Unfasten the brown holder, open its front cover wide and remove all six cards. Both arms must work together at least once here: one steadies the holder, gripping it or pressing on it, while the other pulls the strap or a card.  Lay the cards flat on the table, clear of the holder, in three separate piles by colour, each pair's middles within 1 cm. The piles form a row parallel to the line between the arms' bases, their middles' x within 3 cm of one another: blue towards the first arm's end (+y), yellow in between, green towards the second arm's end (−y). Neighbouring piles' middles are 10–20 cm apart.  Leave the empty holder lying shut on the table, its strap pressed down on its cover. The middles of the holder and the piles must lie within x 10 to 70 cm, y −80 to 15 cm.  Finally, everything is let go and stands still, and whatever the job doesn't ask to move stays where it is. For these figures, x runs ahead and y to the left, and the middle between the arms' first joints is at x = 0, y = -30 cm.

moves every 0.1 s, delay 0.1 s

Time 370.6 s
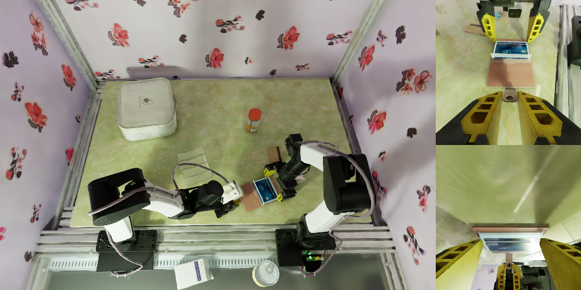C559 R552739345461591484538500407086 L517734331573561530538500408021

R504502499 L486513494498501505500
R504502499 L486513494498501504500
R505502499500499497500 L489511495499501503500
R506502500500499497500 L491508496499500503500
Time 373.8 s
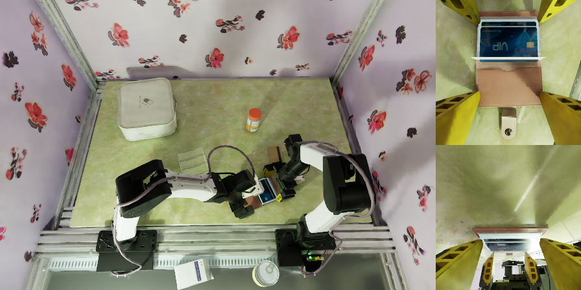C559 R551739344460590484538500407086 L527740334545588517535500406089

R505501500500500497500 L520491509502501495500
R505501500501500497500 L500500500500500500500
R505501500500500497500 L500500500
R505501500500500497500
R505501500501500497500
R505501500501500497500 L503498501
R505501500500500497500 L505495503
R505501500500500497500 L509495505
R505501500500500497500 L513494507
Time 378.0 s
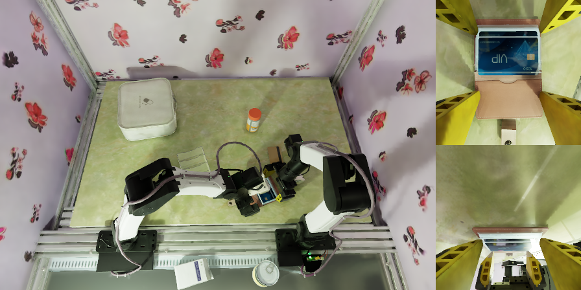C559 R551739344460590484538500407086 L530741335540590515535500406090

R505501500500500497500 L513475508502500494500
R505501500500500497500 L513475508502500494500
R505501500501500497500 L513475508503500494500
R505501500501500497500 L513475509503500493500
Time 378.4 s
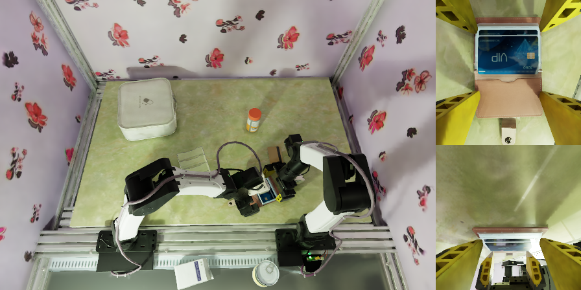C559 R551739344460590484538500407086 L529741335539591514535500406090

R505501500500500497500 L513476508503500493500
R505501500500500497500 L513477508503500493500
R505501500500500497500 L512481506502500494500
R505501500501500497500 L507489503501500496500
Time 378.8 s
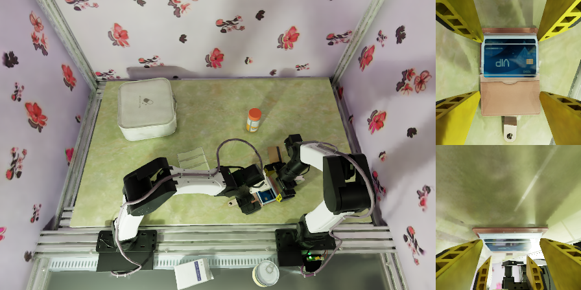C559 R551739344460590484538500407086 L532735337543589516535500406090

R505501500500500497500 L503498501
R505501500500500497500
R505501500500500497500 L500502500
R505501501501500497500 L500502499
R505501500501500497500 L501502499
R505501500500500497500 L501502499
R505501500500500497500 L501502499
R505501500500500497500 L501502499
R505501500500500497500 L501502499
R505501500501500497500 L500502499
R505501500500500497500 L500502499
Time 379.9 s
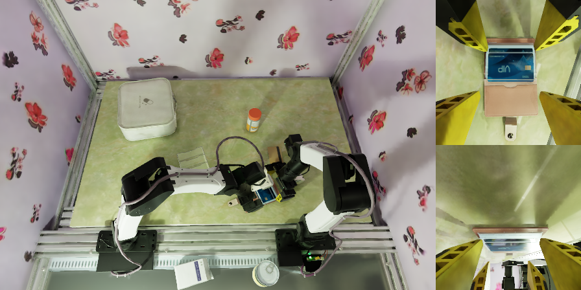C559 R551739344460590484538500407086 L533734337544588517535500406090

R505501500500500497500 L499502499
R505501500500500497500 L499503499
R505501500500500497500 L498503499
R505501500500500497500 L498503499
R505501501501500497500 L499506499
R505501500501500497500 L500508500
R505501500500500497500 L501511500
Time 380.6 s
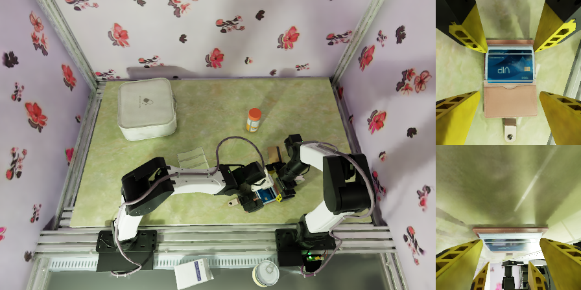C559 R551739344460590484538500407086 L533734337545588517535500406090

R505501500500500497500 L502513500
R505501500500500497500 L501516500
R505501500500500497500 L500519499
R505501500501500497500 L500520499
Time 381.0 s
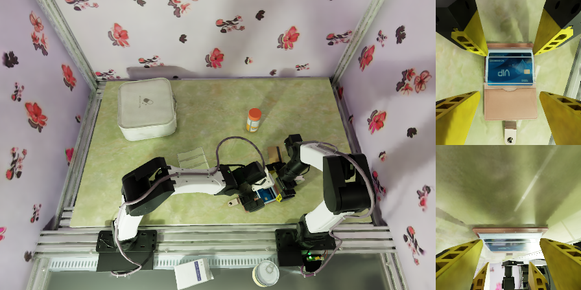C559 R551739344460590484538500407086 L535734338547587517535500406090

R505501500500500497500 L499519499
R505501500500500497500 L499518499499500503500
R505501500500500497500 L499518499
R505501500501500497500 L498516498
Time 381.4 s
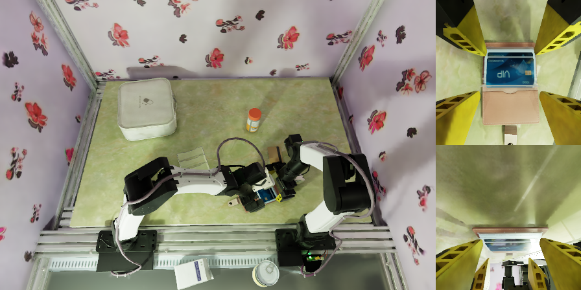C559 R551739344460590484538500407087 L535736338547587517535500406090

R505501500500500497500 L498516498499500503500
R505501501501500497500 L497514498499500503500
R505501500500500497500 L497514498499500503500
R505501500500500497500 L497515498499500503500
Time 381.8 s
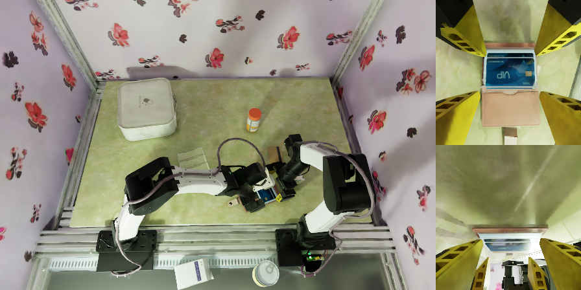C559 R551739344460590484538500407087 L535736338547587517535500406090

R505501500501500497500 L497515498499500503500
R505501500500500497500 L496513498499500503500
R505501501501500497500 L497508498
R505501500500500497500
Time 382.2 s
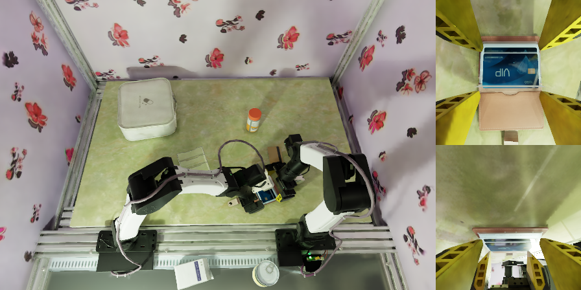C559 R551739344460590484538500407087 L534740338544588516535500406090

R505501500500500497500
R505501501501500497500
R505501500501500497500 L502500500
R505501500500500497500 L503501500
R505501500500500497500 L504501501500499500500
R505501500501500497500 L505500501
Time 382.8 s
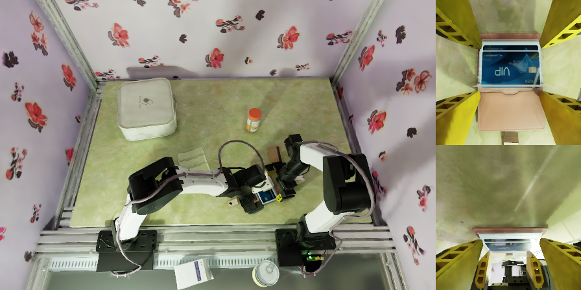C559 R551739344460590484538500407087 L534740338544588516535500406090

R505501500501500497500 L506498502
R505501500500500497500 L507498503
R505501500500500497500 L508498504
R505501500500500497500 L509498504
R505501500501500497500 L508498504
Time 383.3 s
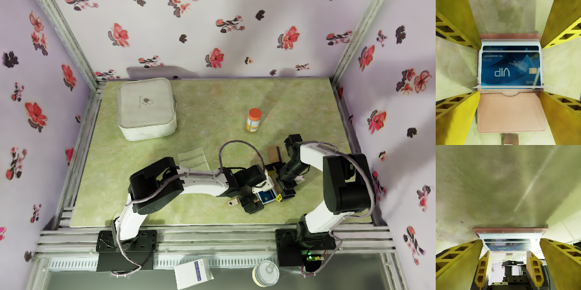C559 R551739344460590484538500407087 L535741338544588516535500406090

R505501500500500497500 L508498504
R505501500500500497500 L507498503
R505501500500500497500 L506499503
R505501500501500497500 L504499502
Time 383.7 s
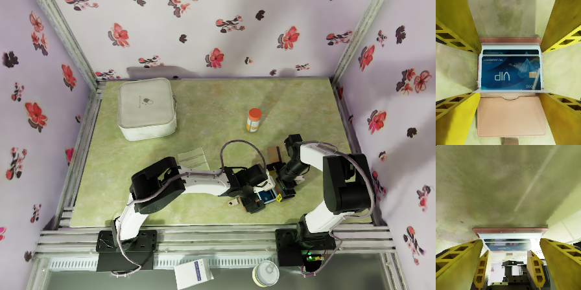C559 R551739344460590484538500407087 L536741338545588516535500406090

R505501500500500497500 L504498502
R505501500500500497500 L504498502
R505501500500500497500 L504498502
R505501500501500497500 L503498502
R505501500501500497500 L501499501
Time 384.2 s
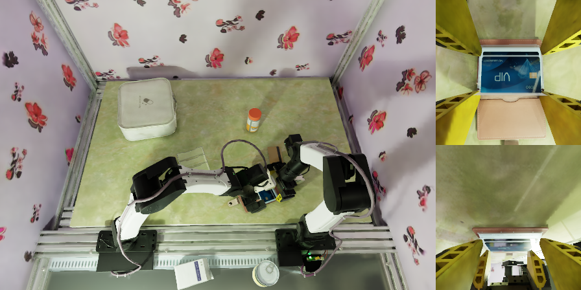C559 R551739344460590484538500407087 L537741339545588517535500406090

R505501500500500497500
R505501500500500497500
R505501500500500497500
R505501500500500497500
R505501500501500497500 L500499500500499500495
R505501500501500497500 L501499500500499500495
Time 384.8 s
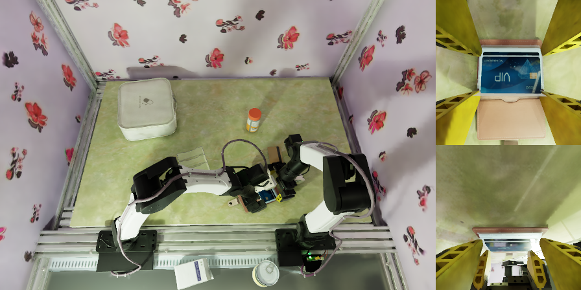C559 R551739344460590484538500407087 L537741339544588516536499407089

R505501500500500497500 L501499500500500500495
R505501500500500497500 L501499500500500500495
R505501500501500497500 L501499500501500499495
R505501500500500497500 L501499500501500499495
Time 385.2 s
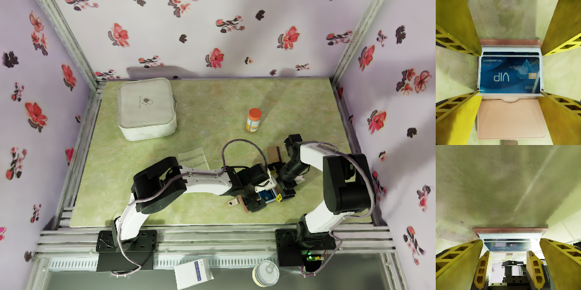C559 R551739344460590484538500407087 L537741339544588516536499407084

R505501500500500497500 L501499500501500499507
R505501501501500497500
R505501500501500497500
R505501500500500497500
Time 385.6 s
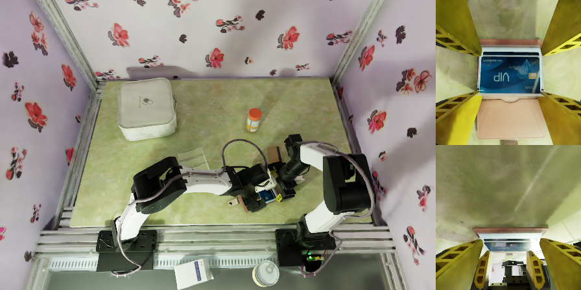C559 R551739344460590484538500407087 L537741339544588516536499407084

R505501500500500497500 L499499499
R505501500500500497500 L498499499
R505501500501500497500 L496499498
R505501500501500497500 L495500498
R505501500500500497500 L494500497
R505501500500500497500 L492500497
R505501500500500497500 L491500496
R505501500501500497500 L489500496
